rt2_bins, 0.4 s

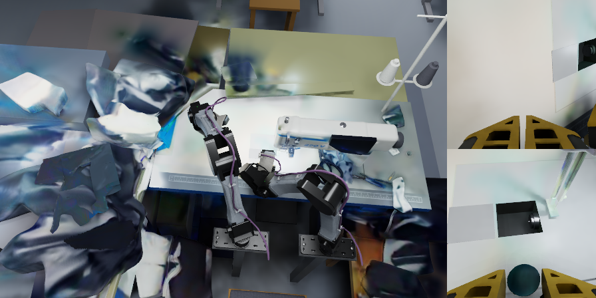R 300 76 46, 80 -15 -58, -14 -99 8, 21. L 378 243 73, 8 -54 -84, -10 -84 53, 0. Camera -347 198 1369, 47 4 -88, 8 -100 0

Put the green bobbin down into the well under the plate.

0 137 139 123 122 125 120 211 128 128 129 129 129 128 255
